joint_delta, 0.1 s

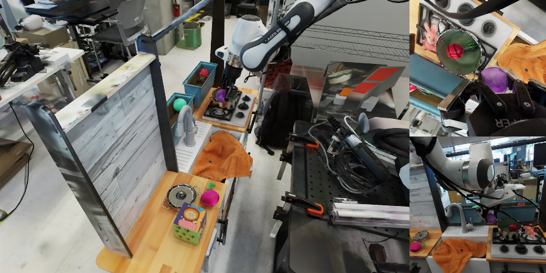R joints -45 56 21 -90 -26 154 -43, 662 -322 313, 21 -4 -98, -49 86 -14, 54. Camera 437 581 883, 25 -71 -66, -94 -34 1

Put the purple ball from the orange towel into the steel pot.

R466550535585505450395460
